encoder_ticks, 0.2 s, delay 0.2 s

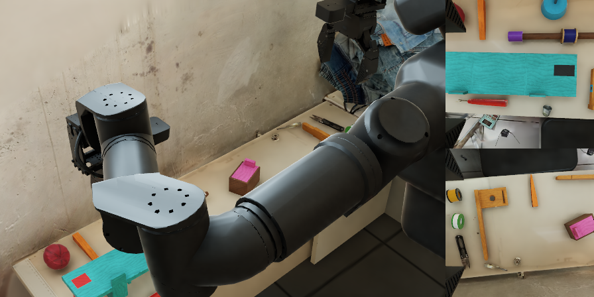R joints -113 -56 97 -133 -59 80 45, 379 -186 220, 5 7 -100, 99 -9 5, 108. L joints 61 88 58 -118 -2 29 -84, 356 437 143, 1 3 -100, -100 -2 -1, 108. Camera -318 775 904, 60 -51 -61, -65 -76 0
765,1407,3149,538,1379,2962,2560,108,2737,3051,2703,700,2020,2382,1091,108

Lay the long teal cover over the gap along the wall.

765,1407,3149,538,1379,2962,2560,108,2766,3091,2674,700,2030,2411,1146,108
